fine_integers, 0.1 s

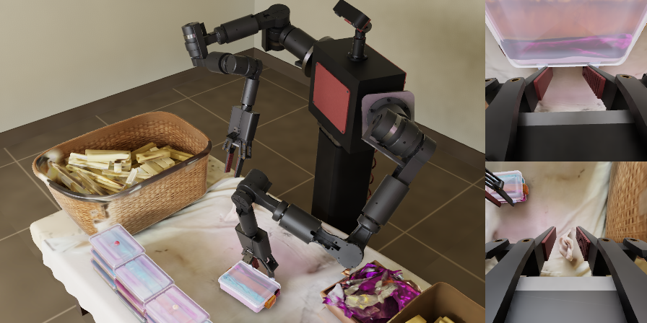R 364 -1 209, 30 20 -93, 45 -89 -5, 37. L 373 313 35, -25 -13 -96, 47 -88 0, 54. Camera 865 1472 1313, -28 -78 -56, -94 34 0
36414,-95,20949,-28879,-6734,-5162,3686,37311,31272,3456,29509,7452,-4268,5430

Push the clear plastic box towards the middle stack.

37003,-768,21533,-28908,-6607,-5159,3942,38500,32058,3487,29543,7342,-4136,5639
